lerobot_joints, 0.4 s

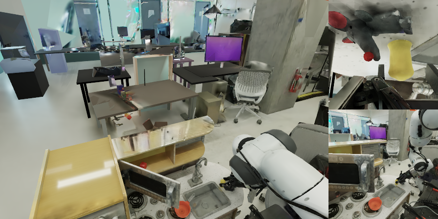R joints 11 71 -35 -104 131 117 -143, 619 -166 42, 67 35 -66, -48 88 -1, 58. Camera 37 474 991, 82 -32 -47, -36 -93 0
{"j1.pos": 10.6, "j2.pos": 70.8, "j3.pos": -35.0, "j4.pos": -104.0, "j5.pos": 131.4, "j6.pos": 116.6, "j7.pos": -143.2, "grip.pos": 65}

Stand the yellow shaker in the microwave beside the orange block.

{"j1.pos": 10.5, "j2.pos": 73.5, "j3.pos": -35.3, "j4.pos": -101.1, "j5.pos": 131.4, "j6.pos": 117.2, "j7.pos": -140.5, "grip.pos": 20}
